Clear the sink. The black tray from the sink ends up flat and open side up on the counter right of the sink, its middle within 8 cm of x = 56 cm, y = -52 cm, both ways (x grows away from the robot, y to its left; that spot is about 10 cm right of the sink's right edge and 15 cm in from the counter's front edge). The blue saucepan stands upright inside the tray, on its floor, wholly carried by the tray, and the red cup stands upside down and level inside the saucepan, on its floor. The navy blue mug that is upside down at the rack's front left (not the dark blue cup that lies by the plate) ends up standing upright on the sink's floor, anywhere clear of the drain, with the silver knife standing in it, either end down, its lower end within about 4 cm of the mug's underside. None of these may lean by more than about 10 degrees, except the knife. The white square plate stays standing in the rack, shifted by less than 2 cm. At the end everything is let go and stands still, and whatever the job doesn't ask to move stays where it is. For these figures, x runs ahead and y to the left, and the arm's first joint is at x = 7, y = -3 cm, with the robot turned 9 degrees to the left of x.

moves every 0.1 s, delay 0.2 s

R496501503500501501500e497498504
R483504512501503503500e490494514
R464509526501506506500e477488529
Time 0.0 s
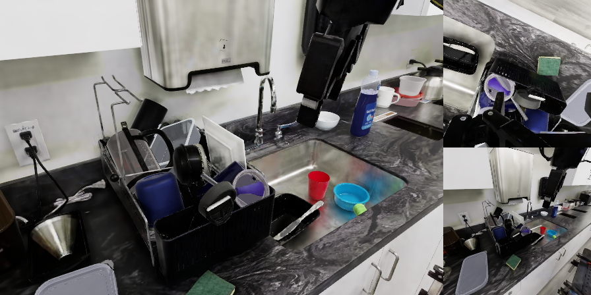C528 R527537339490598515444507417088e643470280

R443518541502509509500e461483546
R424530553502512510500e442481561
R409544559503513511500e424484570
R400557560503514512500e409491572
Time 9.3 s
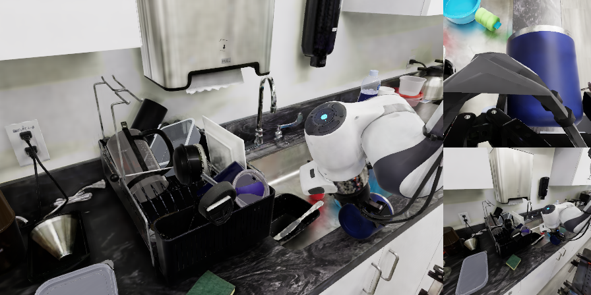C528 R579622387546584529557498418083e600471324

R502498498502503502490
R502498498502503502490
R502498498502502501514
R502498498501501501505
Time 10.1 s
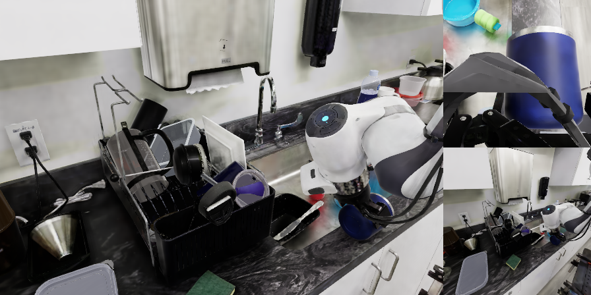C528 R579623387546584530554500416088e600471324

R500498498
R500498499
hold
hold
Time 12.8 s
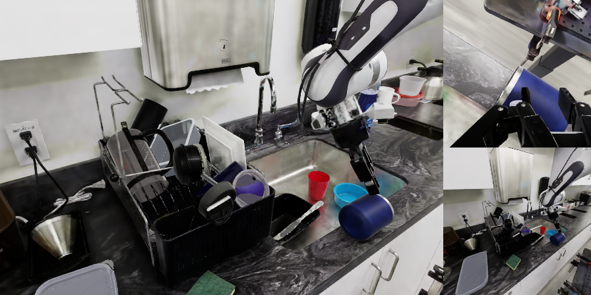C528 R586606392539581457451479415037e597476335

R496511519490539500500
R496511519490540500500
R496511519490540501500
R496511520490539501500
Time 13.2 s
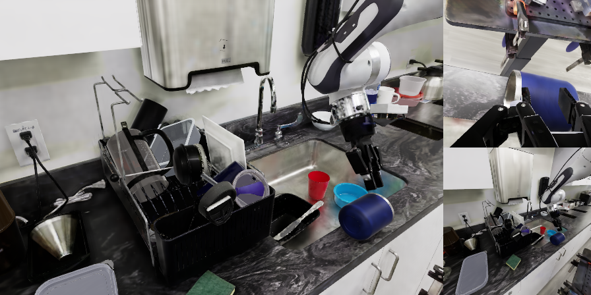C528 R587607395519577439423474442037e596481344

R496511520490539501500
R496510521490539501500
R496510521490539501500
R497510521491539501500
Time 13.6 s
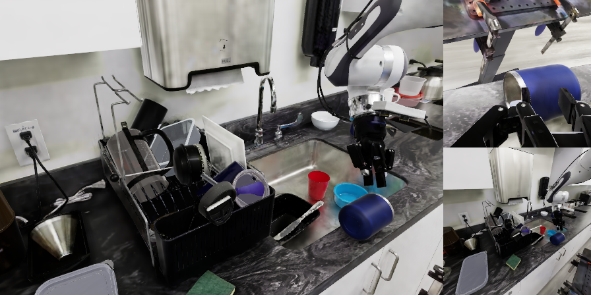C528 R589608399494571430407471479037e599486352

R498510520491540501500
R498511519490540501500
R499512516490540501500
R499515513490540501500
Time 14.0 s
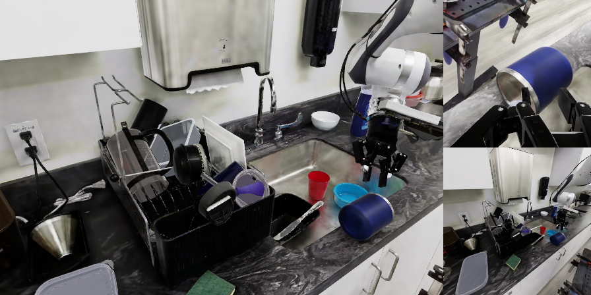C528 R590609403467565432406471518037e604489357

R500517511490540501500
R500520509490540501500
R502524509490540501500
R502524507492534500500
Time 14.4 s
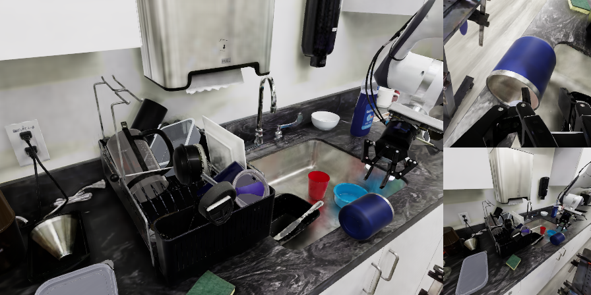C528 R592611405443559443420476555037e608490359

R502522507493529500500
R500517507496519499500
R498512508498512499500
R497509509500508499500
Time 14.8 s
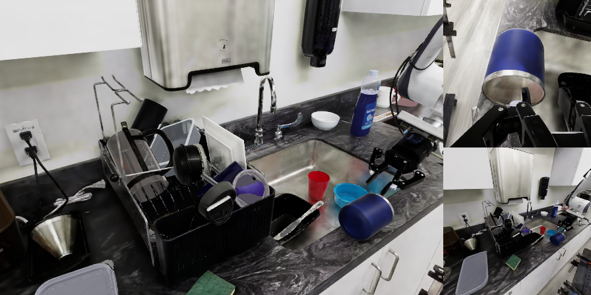C528 R593616405427554458441482579037e612490360

R497507510501506500500
R497507509501505500500
R498507509501505500500
R498506507501504500500
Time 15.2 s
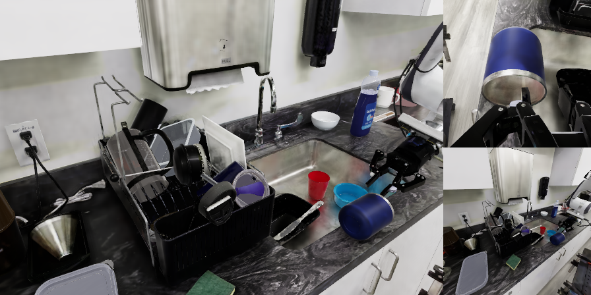C528 R593617405425554461445484582037e612490360

R499505504
R499504502
R500502501
hold
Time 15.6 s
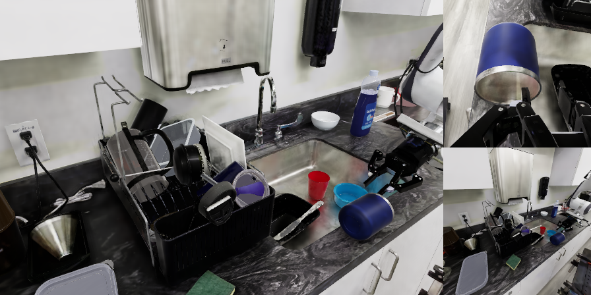C528 R593618407424554464448483584037e612490360

hold
hold
hold
hold
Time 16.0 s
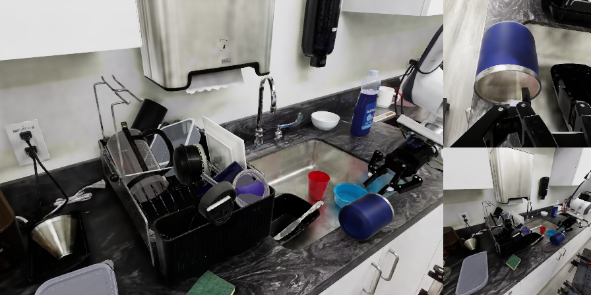C528 R593618407424554464449483584037e613490360

R492506497
R485511493
R485511493
R484512490
R485511490
R486510490
R487509491
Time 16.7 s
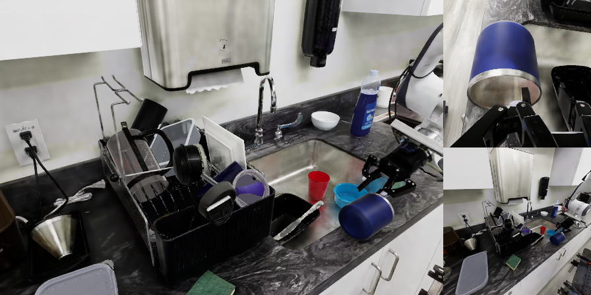C528 R588621406423553464449483584037e612491361

R489507491
R492506493
R493505493
R493506493
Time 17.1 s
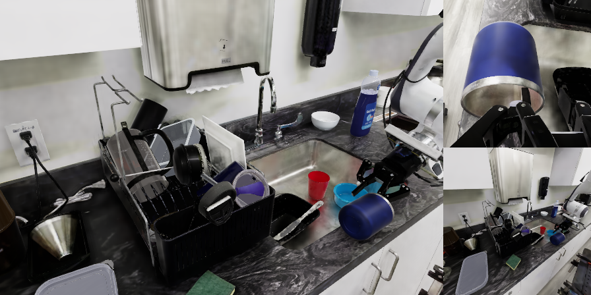C528 R585624404423553464449484585037e610491361

R492506493
R494506493
R496504494
R498503495502498499500
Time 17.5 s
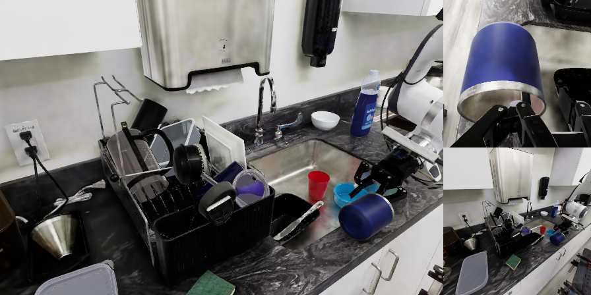C528 R583625403423553464449484585037e609491361

R499502496503498499500
R499501496503499499500
R499501496
R499500496
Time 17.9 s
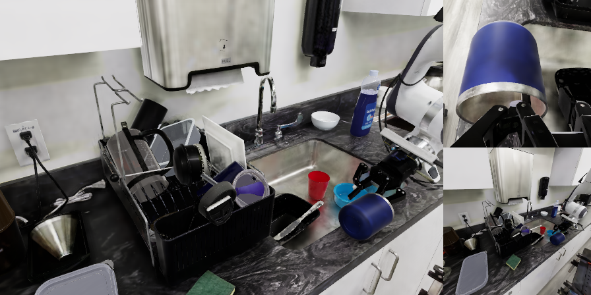C528 R582626403424554464449484585037e609491361

R500498497501499500463
R501497499501499500463
R501496500501500500467
R501496500500500501476
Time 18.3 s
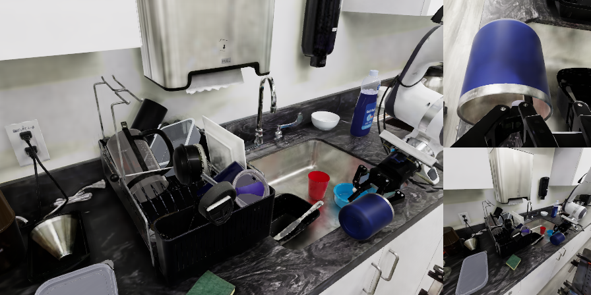C528 R582627402425555464448483584028e608491361

R500497500500500501486
R500498500500500501491
R499498500500500501491
R499498500499500501491
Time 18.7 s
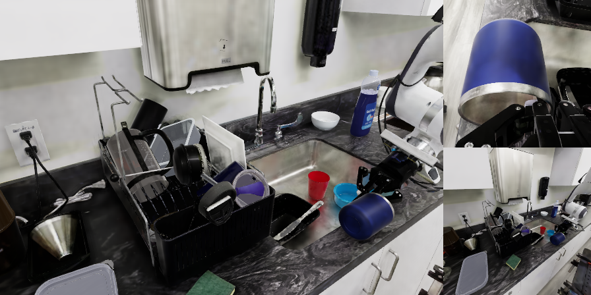C528 R582626402425555464448483584009e608491360

R499498500
R499498500
R499498500
R499498500
R499498500
R499498500
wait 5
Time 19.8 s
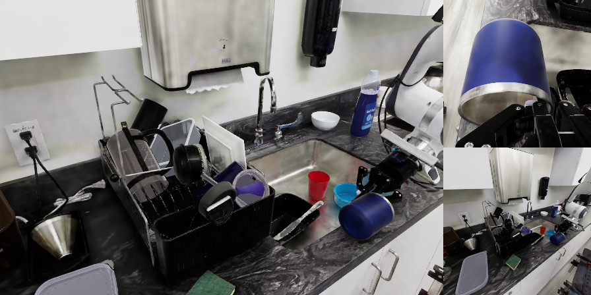C528 R582626402424554464448483584009e608491360

hold
hold
hold
hold
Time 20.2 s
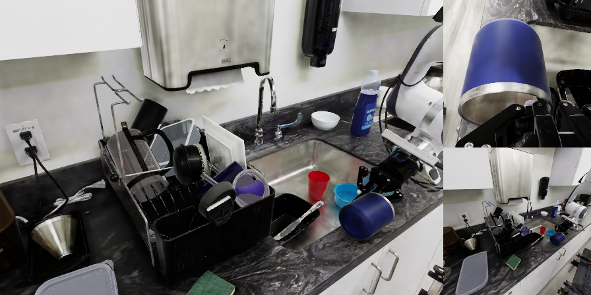C528 R582626402424554464448482584009e608491360

hold
hold
hold
hold
hold
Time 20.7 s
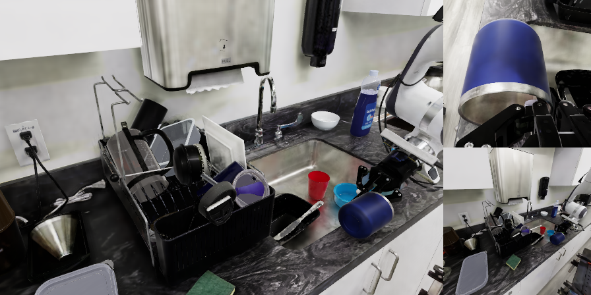C528 R582625402424554464448483584009e608491360

R501486501501500499491
R501472504502499498491
R503463520509497495491
R505459535515494492491
R507466555523492487491
R506474568528490484491
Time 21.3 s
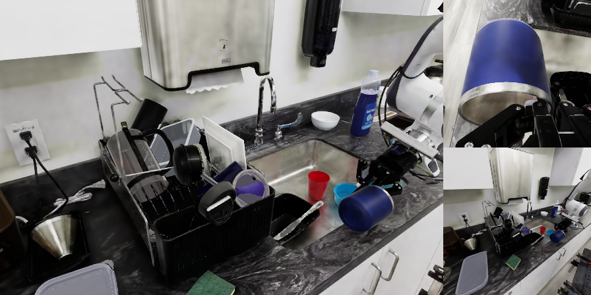C528 R582620406425556465447480583009e609488358

R504483576530488481491
R502488579530487479491
R501491582530486478491
R501493585530485477491
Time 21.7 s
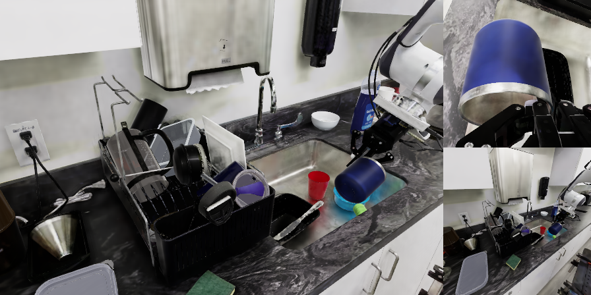C528 R583610426436573477437468571009e609483352

R501493587530484476491
R502495590529484475491
R501498592529484475491
R501499594530483475491
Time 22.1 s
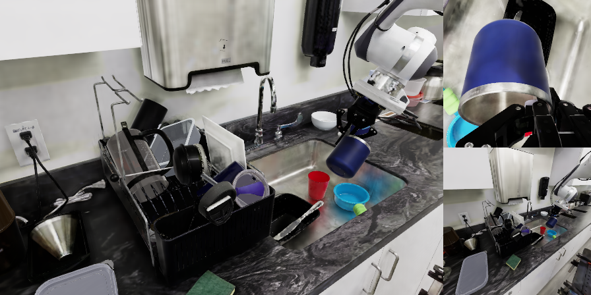C528 R583605450455589495423464553009e604484351

R500505594530483474491
R499510593530483473491
R495525588529483472491
R492538584529484471491
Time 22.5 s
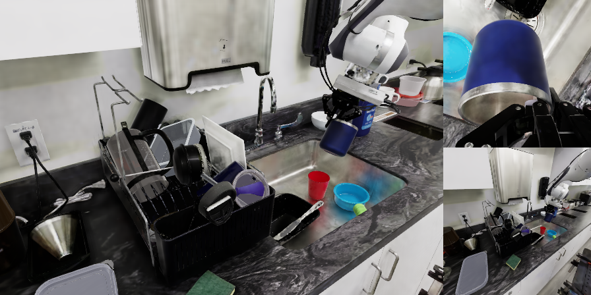C528 R582602475474595517411469535009e598491356

R489559569525486472491
R486575555522487474491
R485582535517490478491
R484581522513492482491
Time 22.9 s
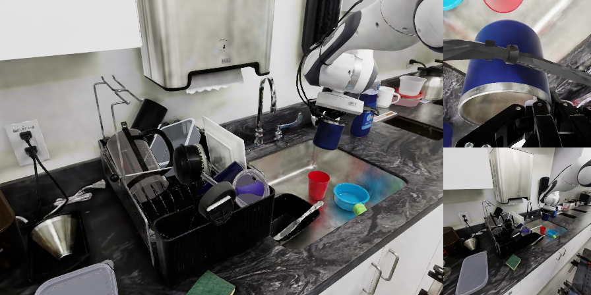C528 R581612495492592538403483520009e589505364

R485563514510494487491
R486543511508495490491
R489519511506496493491
R491503511505496494491
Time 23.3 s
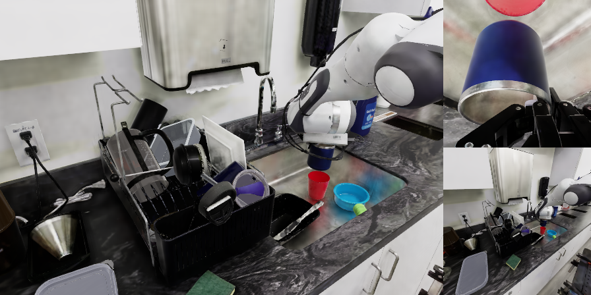C528 R578636499503589546401496516009e582524369

R494494511505495495491
R495492509505495495491
R495494506504495495491
R496496505504495495491
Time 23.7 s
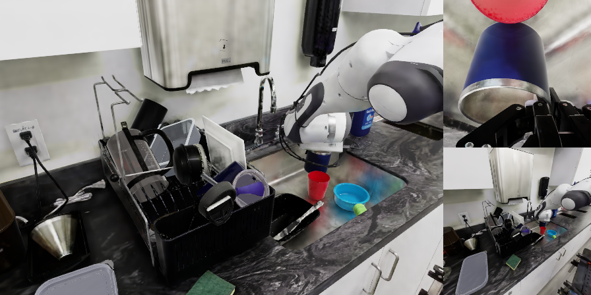C528 R577640500505588548401496516009e580530369

R496498504503496495491
R497500502502497496491
R499501501501498497491
hold
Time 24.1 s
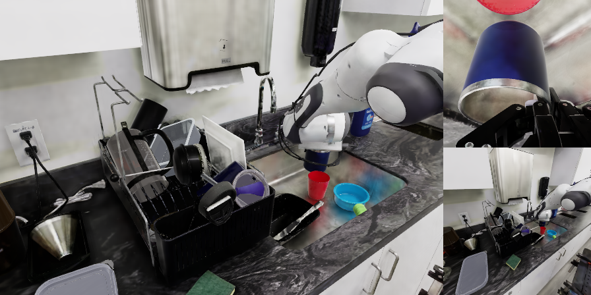C528 R576639501506587550401499514009e580530369

R502500501
R502499501
hold
hold
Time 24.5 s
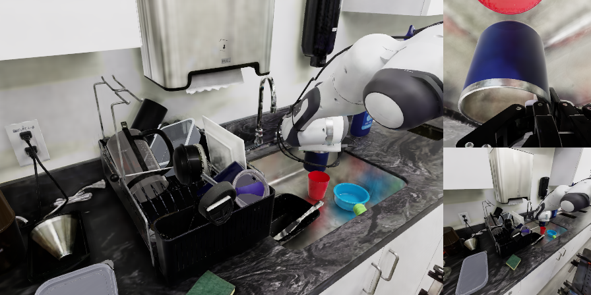C528 R576639501507586551401501512008e578531369

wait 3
R500512499497500500491
R500522500494500498491
R500523500494500498491
R501525502496500499491
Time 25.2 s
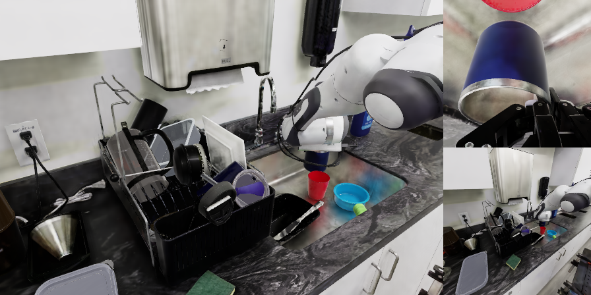C528 R576640501507586550401502512008e578532369

R502524503497501500491
R501524503498502500491
R500521503498502501491
R499516503498502501491
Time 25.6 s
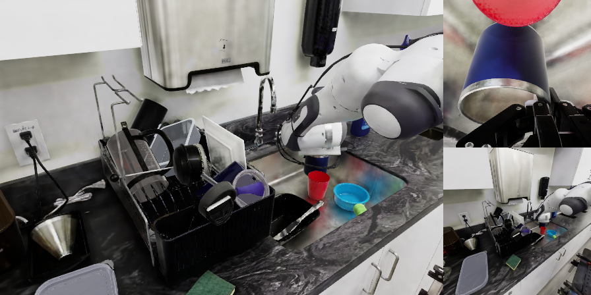C528 R576646501509588547401504510008e579536370

R498514502498502501491
R498512502498503502491
R498512501499503502491
R499513501499503502491
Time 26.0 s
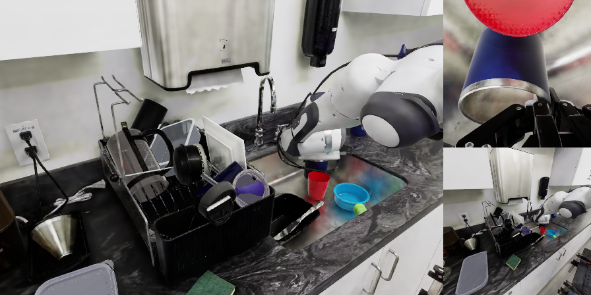C528 R577651501509588546401505509008e580540371

R499513500499503502491
R499510501499502502491
R499508500499502502491
R499508499499502502491
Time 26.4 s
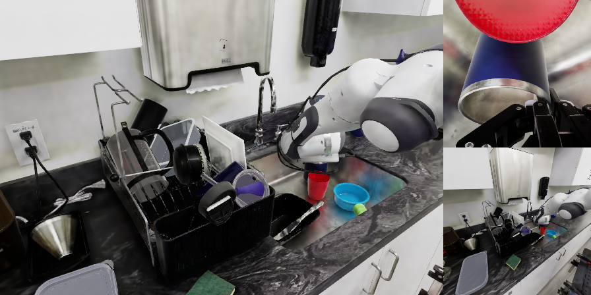C528 R577653502509588546401505510008e580543371

R499508499499502502491
R499508498499502502491
R499508498499502502491
R499508498499502502525
R499508497499502501525
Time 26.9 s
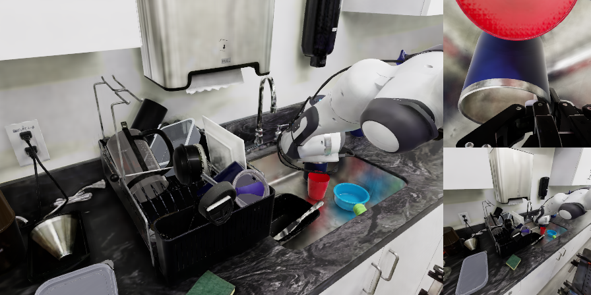C528 R577653502509588546401505510008e580543371

R499507497499502501523
R499504499499501500514
R499500500499500500505
R500498500
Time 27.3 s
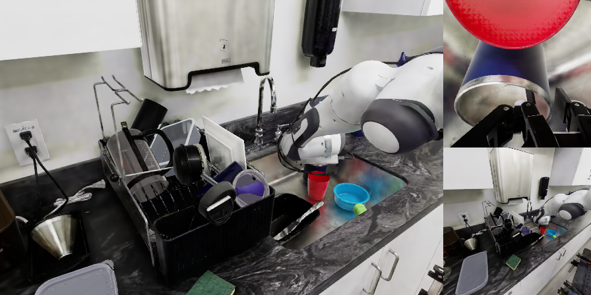C528 R576655502509589546401504512031e581544372

R501497500
R501498500
R501498499
hold
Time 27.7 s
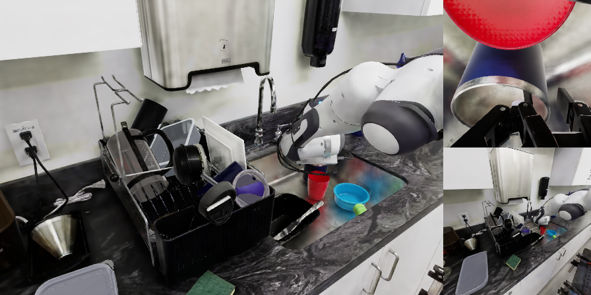C528 R576655502509589545401504512034e581544372

hold
hold
hold
hold
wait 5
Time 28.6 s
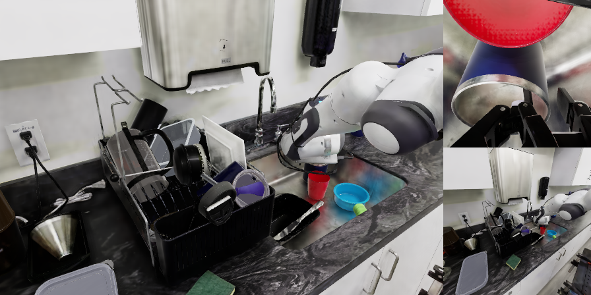C528 R576655502508589545401504512034e581544372

hold
R501501498
R501501498
hold
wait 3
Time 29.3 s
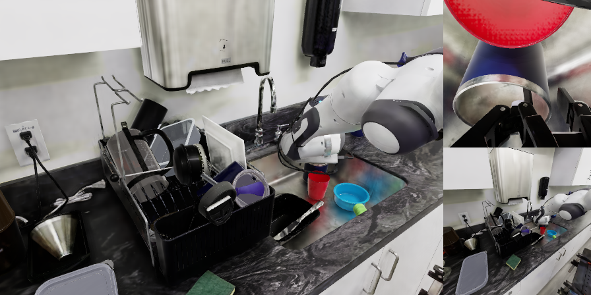C528 R576655502509589545401504512034e581544372

hold
R498489497
R498478494
R498466491
R498457488
R499458485500503502540
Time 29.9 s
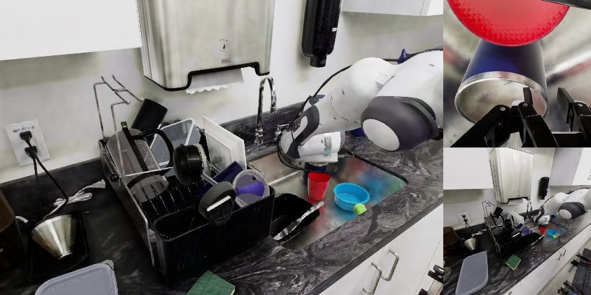C528 R576652501509589545401504512034e580541371

R501462483498507504540
R504476481496515510540
R506488480494523515540
R507496481493529520532
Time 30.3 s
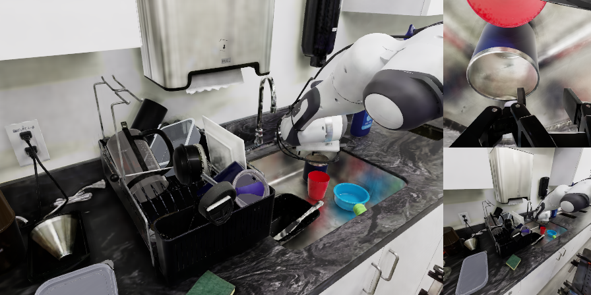C528 R575641498508589544401502514051e578531368

R506500482492532522523
R505501484492533524514
R504501486492534525505
R503500488493534525500
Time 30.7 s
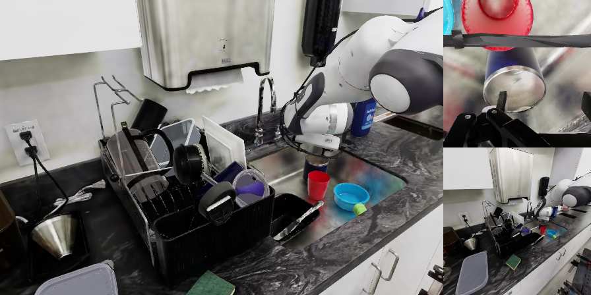C528 R578639492504593536409489540085e579524367

R502499488493534526500
R501498488493535526500
R501498488492535526500
R501497489492535526500
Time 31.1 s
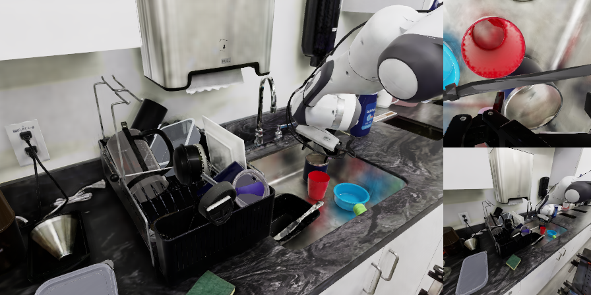C528 R580640488494596528430476567088e583520368

R502497489492535526500
R502496489492535526500
R503496489492535525500
R503495490492535525500
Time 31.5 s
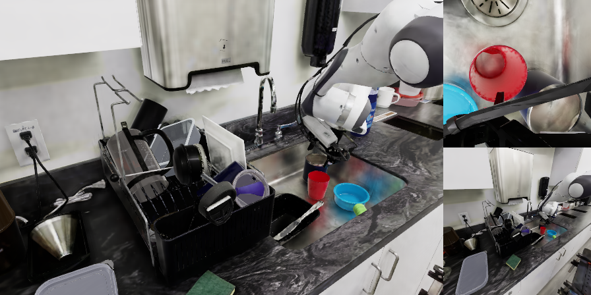C528 R581640483481595524462470587088e588516369

R503495490492535525500
R504495490492536526500
R505495490492536526500
R506496490492536526500
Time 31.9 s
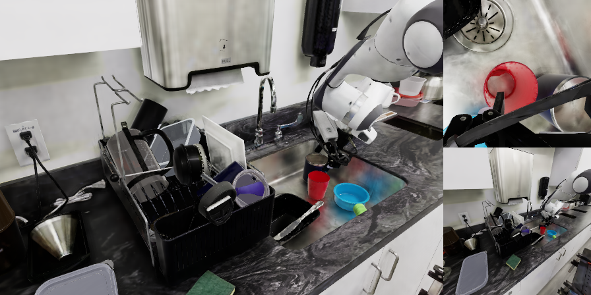C528 R582641478468592525498473596088e593512370

R508496490492536525500
R511504486494535526500
R515511482496535527500
R518519480499531524500
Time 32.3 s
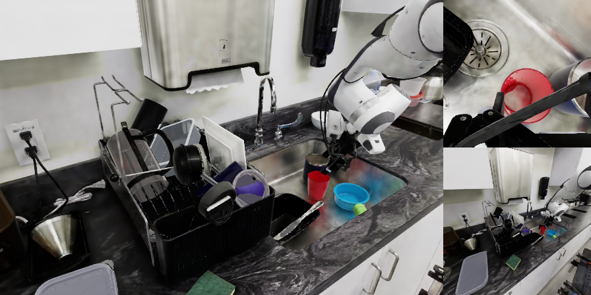C528 R583641473457585530534485593088e599508370

R522523481502526520500
R518515490503518513500
R513506499503511508500
R508499508503507505500
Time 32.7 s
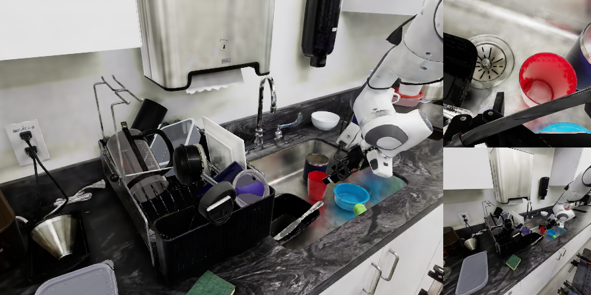C528 R587648465449576541561498579088e605507371

R505496511502505503500
R505496511502504502500
R506497511502504502500
R507498510502504502500
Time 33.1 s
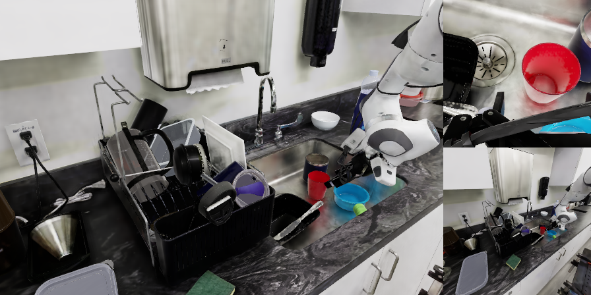C528 R587649463448574543564500577088e607507372

R506500509501503501500
R504501506
R501502504
R499503502
